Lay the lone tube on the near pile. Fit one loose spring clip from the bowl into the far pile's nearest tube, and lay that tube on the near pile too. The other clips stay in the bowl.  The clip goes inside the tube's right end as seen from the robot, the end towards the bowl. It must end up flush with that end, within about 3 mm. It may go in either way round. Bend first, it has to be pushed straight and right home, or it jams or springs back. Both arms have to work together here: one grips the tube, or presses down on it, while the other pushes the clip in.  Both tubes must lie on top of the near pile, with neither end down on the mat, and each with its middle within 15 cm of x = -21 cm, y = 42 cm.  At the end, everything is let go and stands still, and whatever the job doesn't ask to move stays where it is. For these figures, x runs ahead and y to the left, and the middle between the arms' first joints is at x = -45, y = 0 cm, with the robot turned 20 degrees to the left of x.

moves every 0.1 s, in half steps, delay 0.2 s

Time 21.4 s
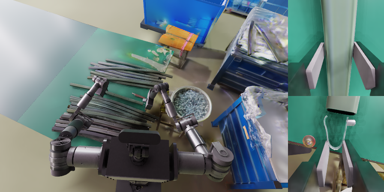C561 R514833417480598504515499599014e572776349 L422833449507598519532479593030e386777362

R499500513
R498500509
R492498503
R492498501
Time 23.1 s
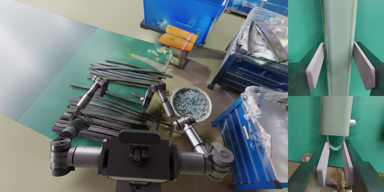C561 R510833418481598506526499597014e568774350 L422833449507598520532479593030e386777362

hold
hold
hold
hold
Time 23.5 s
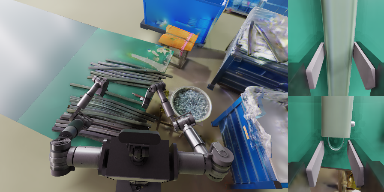C561 R509833418481598506527499596025e568774349 L422833449507598520532479593030e386777362

hold
R510500495504502495500
R518500492509504489500
R519502490511506488500
R518502489511506488500
R511502494505502494475
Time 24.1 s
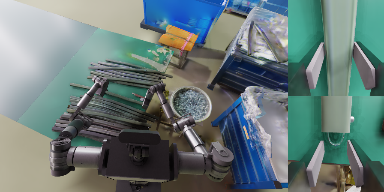C561 R511832418486598511529493596025e568776347 L422833449507598520532479593030e386777362

R503502497500500500475e514504505
R501500498500500500495e513500506
R506500502
hold
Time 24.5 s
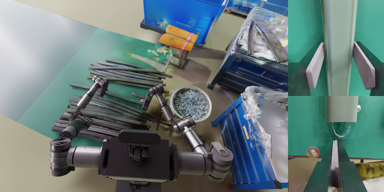C561 R512833416489598514530490595000e569779346 L422833449507598520532479593030e386777362

hold
hold
R495502503
R489504509496500502500
R485500508
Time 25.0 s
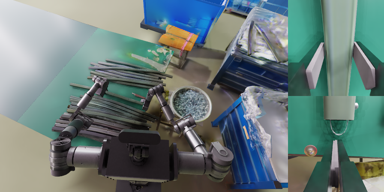C561 R513833417490598514530489595000e569778347 L422833449507598520532479593030e386777362

R481496507
R482496505
R486498504
R493500502
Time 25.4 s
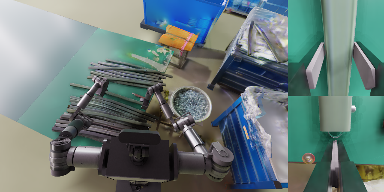C561 R510833418490599513530491595000e567775348 L422833449507598520532479593030e386777362

hold
hold
hold
R524492491
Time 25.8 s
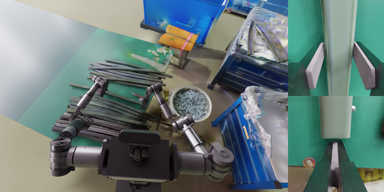C561 R509833418490599513530491595000e567775348 L422833449507598520532479593030e386777362

R547486483
R565472469499502502519 L502476489498502499490
R575454457493502502519 L503452479498502496490
R579438449492500503533 L512456452500496497490
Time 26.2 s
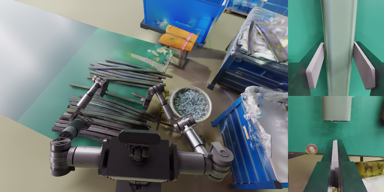C561 R514830415489599513530491595006e571778347 L422832448507598519532479592030e386777362

R583430442490500505526 L522466426501494498490
R581428443490502505532 L531484413501496498490
R579430446492502503524 L532494409500496500490
R558448461495502503517 L535498406498496499490
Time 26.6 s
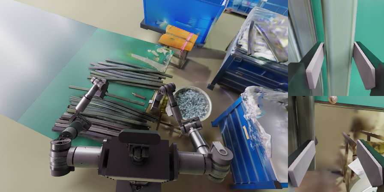C561 R531816403487599505530500595054e582783346 L425823437509598520529478593030e385781358

R541466475496502502511 L533498407e526550451
R522484487 L535498408500496500490e532548451
R506496500 L539498407
L528518431499498502490
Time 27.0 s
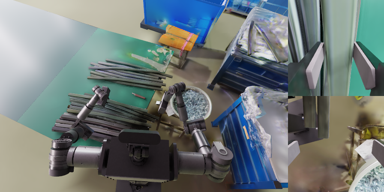C561 R542807394485599499531505595079e588784347 L432821415507598520524479595030e388791348

L517538456502498504490
Re512498505 L510534477
Re512496505 L504528490
R504500501 L498514499
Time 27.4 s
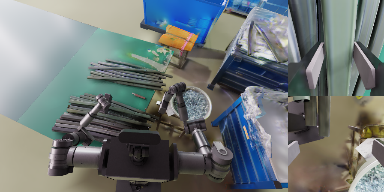C561 R542806394484599499531505595079e588783347 L436826404505598521524479595030e390797341

L498504499e510504495
Le511504496
L503504497
L500504497
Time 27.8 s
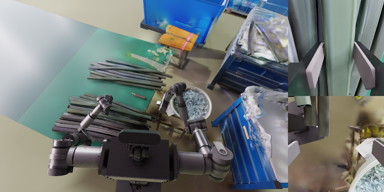C561 R542806394485599500531505595079e589783347 L436827405505597522523477595030e391798339

hold
hold
L500502497499500502514
L500502497499500502506
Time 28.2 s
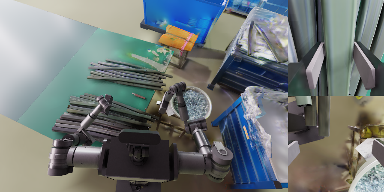C561 R542806394485599500531505595079e589783347 L436827405505597522523477594030e391798339

hold
hold
hold
hold
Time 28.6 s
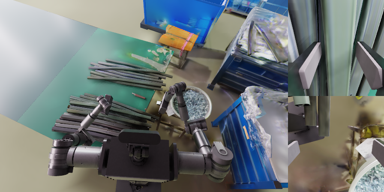C561 R542806394485599500531505595079e590783347 L436827405505598521523478595036e391798339

hold
L498480496
L498458490
L504438498494500500514
L510424504489500501514
L518408516483500504525
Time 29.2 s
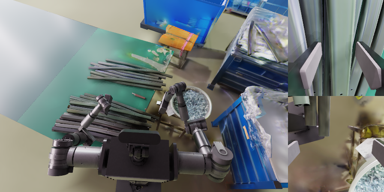C561 R542806394485599500531505595079e590783347 L435822403504598519524480595041e394796342

L523402523478500504521
L520418526483500504514
L515440519489500504509
L511470509e501466530
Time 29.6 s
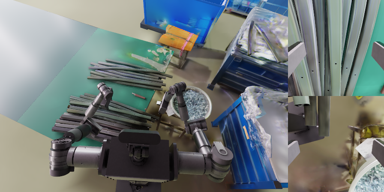C561 R542806394485599500531505595079e590783347 L439802406500600504525496597077e404784358

L506490505e487486512
L495500503
hold
hold
